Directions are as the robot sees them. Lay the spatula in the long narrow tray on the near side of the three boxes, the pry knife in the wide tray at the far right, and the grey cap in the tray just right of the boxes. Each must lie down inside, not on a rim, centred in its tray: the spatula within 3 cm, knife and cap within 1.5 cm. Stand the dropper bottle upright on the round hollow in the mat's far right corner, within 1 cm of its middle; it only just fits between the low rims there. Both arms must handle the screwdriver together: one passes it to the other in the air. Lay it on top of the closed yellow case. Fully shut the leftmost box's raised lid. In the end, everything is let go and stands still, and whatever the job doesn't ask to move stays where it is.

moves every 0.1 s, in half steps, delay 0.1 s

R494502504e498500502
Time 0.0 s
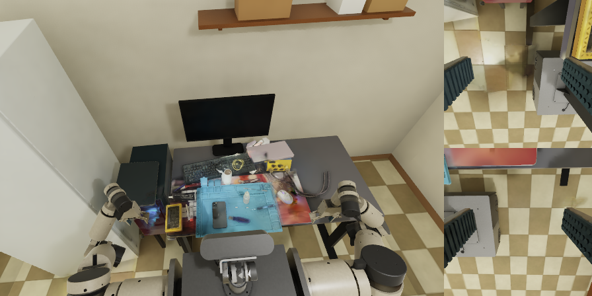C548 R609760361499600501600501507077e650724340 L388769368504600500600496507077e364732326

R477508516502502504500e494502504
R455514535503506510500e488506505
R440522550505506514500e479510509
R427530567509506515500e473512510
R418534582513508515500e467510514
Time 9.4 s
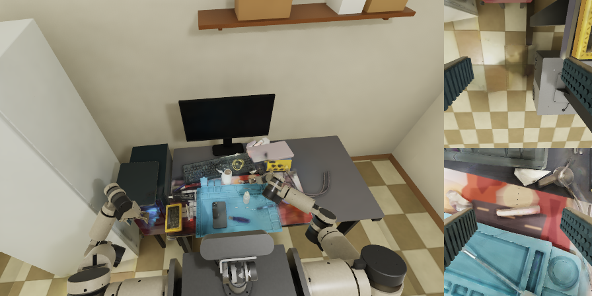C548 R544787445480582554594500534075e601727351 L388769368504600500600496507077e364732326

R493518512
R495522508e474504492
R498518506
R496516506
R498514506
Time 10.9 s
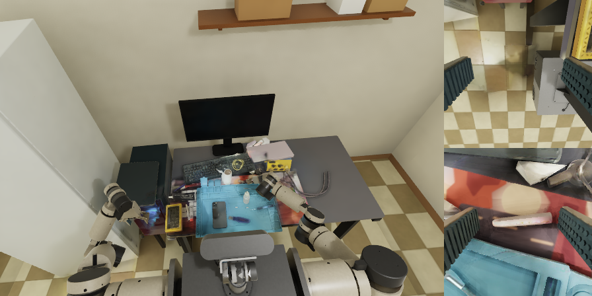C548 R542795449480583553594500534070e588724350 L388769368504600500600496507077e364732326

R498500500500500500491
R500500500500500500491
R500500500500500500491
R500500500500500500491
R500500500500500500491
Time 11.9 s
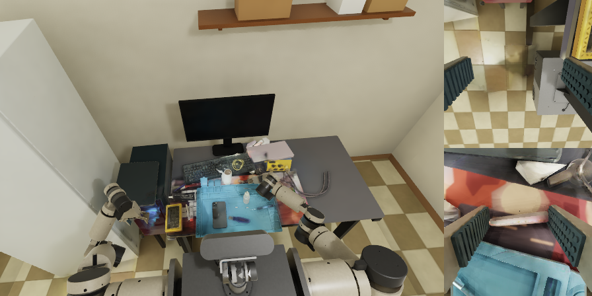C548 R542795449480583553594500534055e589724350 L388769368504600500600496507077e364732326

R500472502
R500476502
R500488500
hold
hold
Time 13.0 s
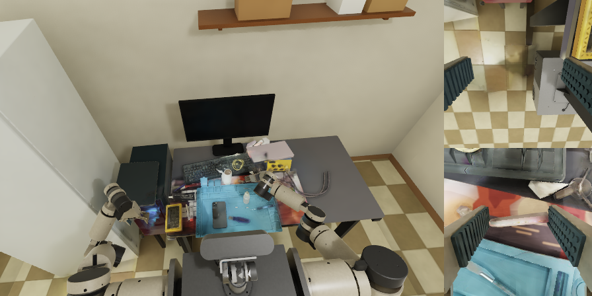C548 R534787447482581556595500532055e587722351 L388769368504600500600496507077e364732326

R422476474512504501500e472492494
R416480468512502503500e469492492
R416482464512502505500e469494490
R421488460510502505500e469492490
R429492461510500505500e473492490
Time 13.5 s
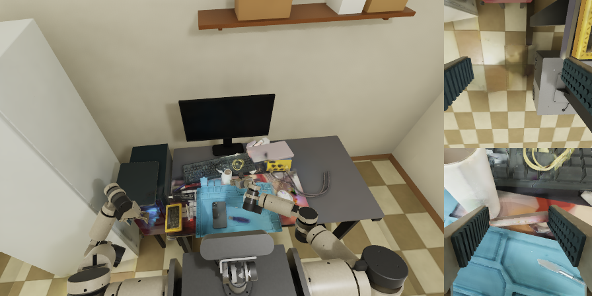C548 R514782439481574565596500528055e581720349 L388769368504600500600496507077e364732326

R442494464508498505500e480496493
R458498471506498504500e484498493
R475500482e488498495
R490500493e492496497
hold
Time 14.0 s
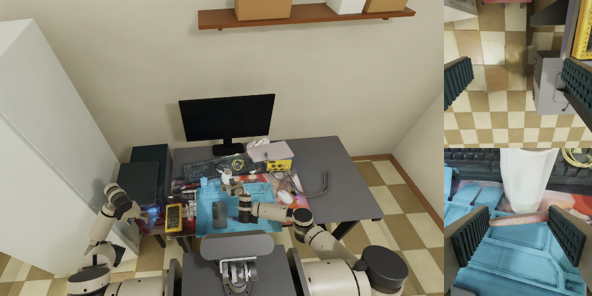C548 R502781432478570568596502529055e576720347 L388769368504600500600496507077e364732326

hold
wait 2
R500512500
R500524500
R500528498
R500520498
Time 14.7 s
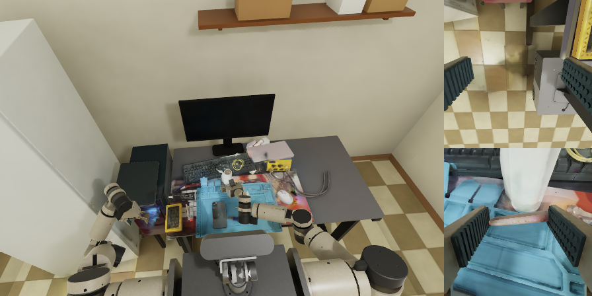C548 R501785432478569568596501529055e574721345 L388769368504600500600496507077e364732326

R500520502e483514481
R498526506e474514474
R496528504
R498522504
R500514502
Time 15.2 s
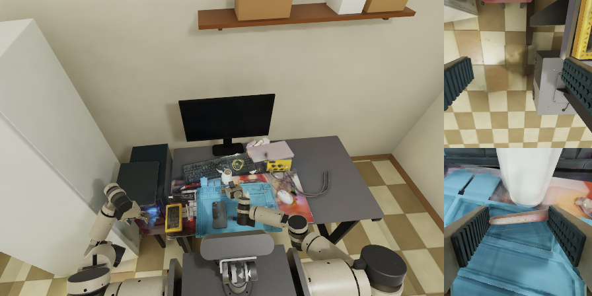C548 R501791433478569568596502529055e570724341 L388769368504600500600496507077e364732326

R500508502
R500506502
R500504500
R500502500500500500514
R500502500500500500510
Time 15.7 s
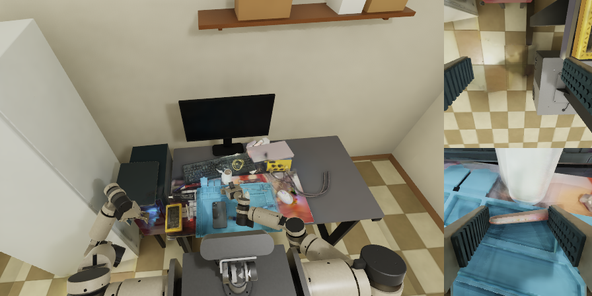C548 R501792434478569569596502529058e568724339 L388769368504600500600496507077e364732326

R500502500500500500506
hold
hold
hold
R500490496
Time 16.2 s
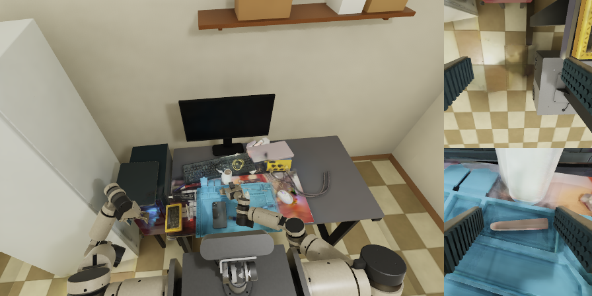C548 R501793434478569569596502529065e568724339 L388769368504600500600496507077e364732326

R500478494
R502474498
R502474500
R500472500
R500472500
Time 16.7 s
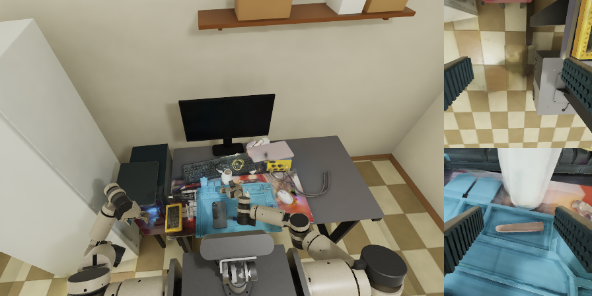C548 R501786433478570568596501529065e573722344 L388769368504600500600496507077e364732326

R500478500
R500476500
R500474500
R500474500
R500472500
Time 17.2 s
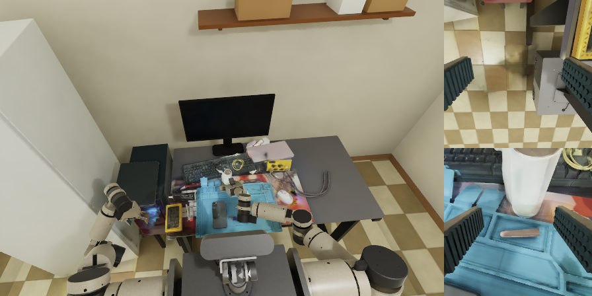C548 R501779432478570568596502529065e575720346 L388769368504600500600496507077e364732326

R500476500e498500498
R500490500e496506494
hold
hold
hold
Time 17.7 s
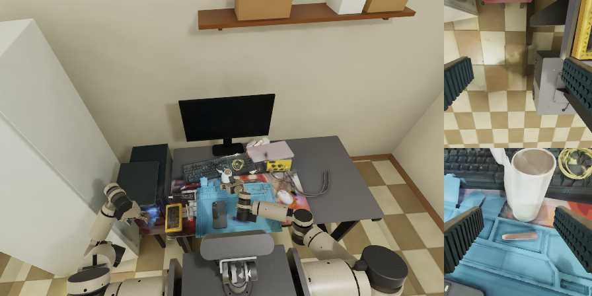C548 R501776432478569569596502529065e576720347 L388769368504600500600496507077e364732326

R500488500
R500476500
R500472500
R500472500
R500472502e494498498
R500474502e492500495
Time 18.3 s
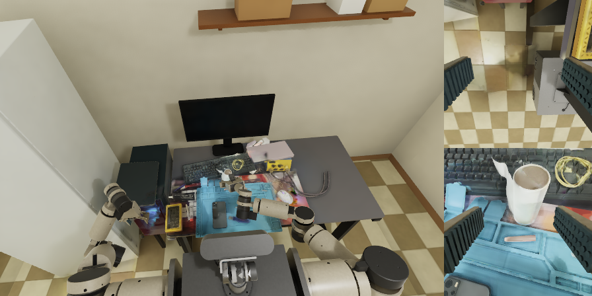C548 R502769433478569569596501529065e576718348 L388769368504600500600496507077e364732326

R498490498
hold
hold
hold
R502500500498502500500e498498500
R510506503496508506500e502498502
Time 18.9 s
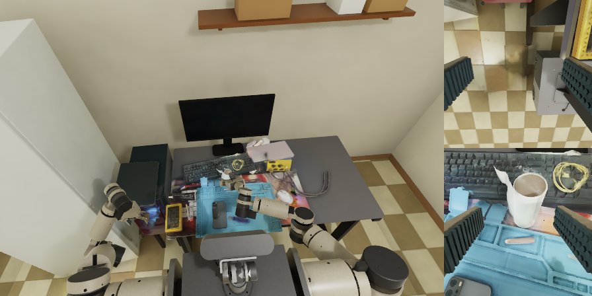C548 R502768432479570568596502528065e577718348 L388769368504600500600496507077e364732326

R518512503491514513500e510502505
R528520504485522517500e514502507
R536524505480528523500e516500507
R542524505478534526500e523502510
R546528503476540530500e523502510
